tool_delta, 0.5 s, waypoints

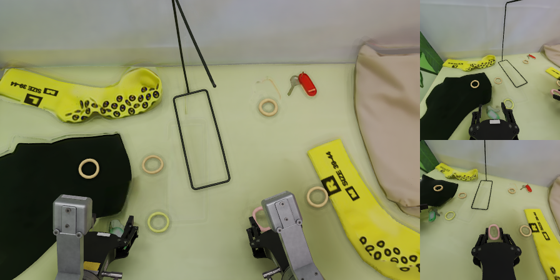R 84 804 189, -26 65 71, 94 0 34, 31. L -176 778 180, 8 64 76, 99 0 -11, 57. Camera 851, -1 92 39, 100 1 0

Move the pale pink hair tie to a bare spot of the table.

R513492519501500500501 L500500500500500500499
